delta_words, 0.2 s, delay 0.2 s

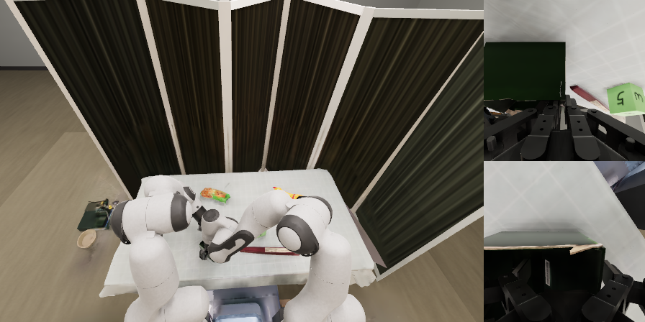R -131 1108 407, -7 99 -9, -61 -11 -79, 85. L -117 1061 497, 64 61 -47, 59 0 81, 6. Camera 1150, 2 72 70, 100 -3 0

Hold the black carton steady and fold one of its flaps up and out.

R left 3 down 12 near 5 tipnear 3 ccw 1 tipleft 2 L right 1 down 1 away 2 tipaway 0 close 6
